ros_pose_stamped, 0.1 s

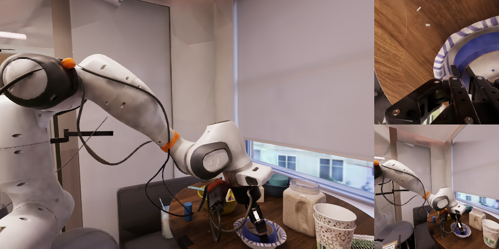R 554 -165 44, 30 -18 -94, 52 85 0, 12. Camera 132 -539 392, 45 89 -6, 89 -45 -1
pose: {position: {x: 0.5542, y: -0.1648, z: 0.0439}, orientation: {x: 0.267, y: 0.947, z: -0.048, w: 0.171}}
gripper: {position: 0.0119}

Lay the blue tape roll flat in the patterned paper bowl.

pose: {position: {x: 0.5499, y: -0.1639, z: 0.0447}, orientation: {x: 0.268, y: 0.946, z: -0.051, w: 0.173}}
gripper: {position: 0.0000}
